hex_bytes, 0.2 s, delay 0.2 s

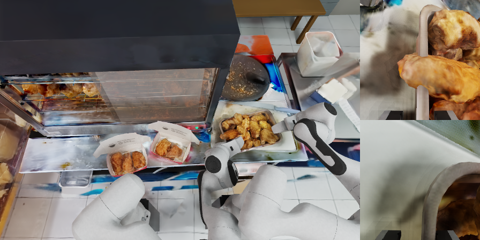R 541 1049 482, -38 92 5, -89 -35 -28, 27. L 248 1055 408, 39 71 59, 80 -58 18, 24. Camera 1100, 1 89 46, 100 -1 0

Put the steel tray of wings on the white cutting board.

7B67FD709805800808A7081A7ED6E77FD7E87FBAF6
